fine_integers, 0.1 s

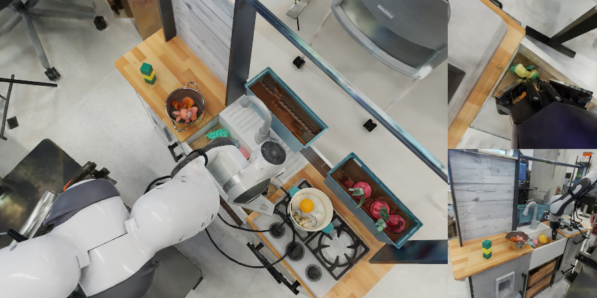R 605 -202 -61, -20 3 -98, -42 90 11, 14. Camera 422 -280 1064, 22 19 -96, 66 -75 0
60544,-20186,-6064,6541,-28737,-1106,1396

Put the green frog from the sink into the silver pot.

59483,-19769,1792,6446,-28699,-1135,5
